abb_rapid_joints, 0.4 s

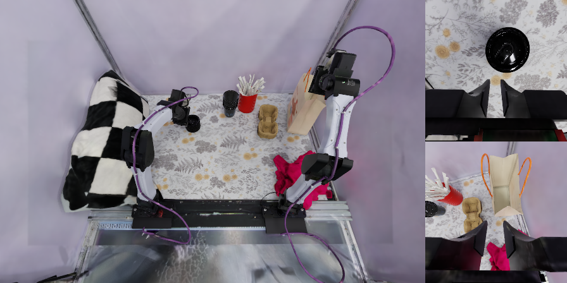R joints -15 99 122 -59 1 1, 423 -418 374, 79 -22 -58, -28 -96 -1, 31. L joints -16 112 90 -39 0 -4, 440 183 108, 47 -13 -87, -22 -98 2, 22. Camera -184 4 957, 51 2 -86, 1 -100 -2
T_ROB_R: MoveAbsJ [-15.3,99.0,122.3,-59.5,1.0,1.1], vmax, fine, tool0;
T_ROB_R: g_MoveTo 30.5;
T_ROB_L: MoveAbsJ [-16.0,111.6,89.8,-39.2,-0.4,-3.7], vmax, fine, tool0;
T_ROB_L: g_MoveTo 21.8;

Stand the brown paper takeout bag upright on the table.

T_ROB_R: MoveAbsJ [-15.4,99.4,124.3,-60.3,0.6,-0.2], vmax, fine, tool0;
T_ROB_R: g_MoveTo 29.6;
T_ROB_L: MoveAbsJ [-15.6,112.1,92.2,-40.9,-1.1,-2.8], vmax, fine, tool0;
T_ROB_L: g_MoveTo 21.5;
